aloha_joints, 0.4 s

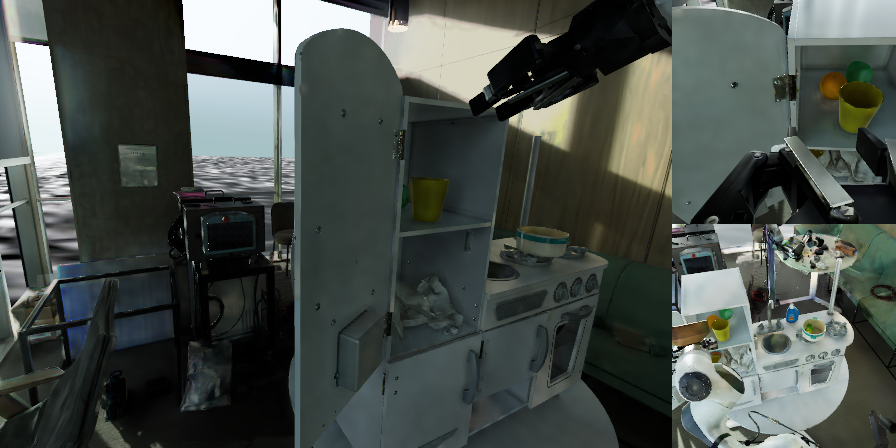R joints 33 -65 -2 -143 -35 134 -142, 366 124 801, 88 9 -47, 8 -100 -5, 55. Camera 60 506 743, 86 -45 -22, -46 -89 3
[0.583, -1.128, -0.039, -2.500, -0.608, 2.338, -2.473, 0.62]

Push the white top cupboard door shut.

[0.597, -0.829, 0.085, -2.146, -0.518, 2.308, -2.373, 0.00]
